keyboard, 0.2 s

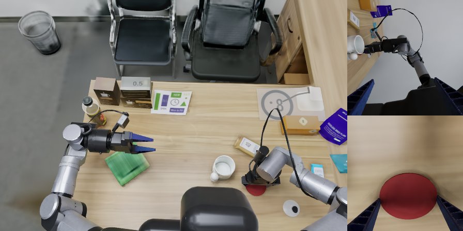R 351 1288 274, 0 100 1, 100 0 -3, 91. L -91 996 359, 100 0 -3, 0 -100 0, 103. Camera 1301, -1 90 43, 100 1 0

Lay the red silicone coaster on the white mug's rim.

R> r21 s1 x41
